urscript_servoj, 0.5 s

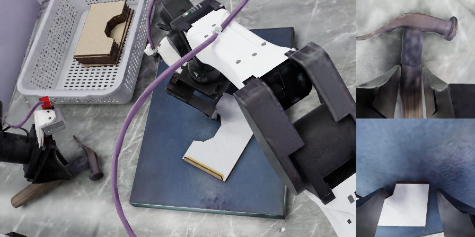R joints 38 130 109 -55 -7 -26, 366 -10 44, 11 26 -96, 91 -42 -1, 72. L joints 23 88 44 -49 36 73, 219 320 23, 19 -56 -80, -78 -58 22, 30. Camera -19 -189 717, 43 33 -84, 13 -95 -30
servoj([0.6550, 2.2688, 1.8961, -0.9521, -0.1304, -0.4514]) # right
rq_move(41) # right
servoj([0.3953, 1.5409, 0.7629, -0.8546, 0.6300, 1.2771]) # left
rq_move(165) # left

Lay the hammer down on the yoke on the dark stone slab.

servoj([0.6163, 2.1758, 1.9542, -1.1059, -0.1457, -0.4904]) # right
rq_move(40) # right
rq_move(255) # left
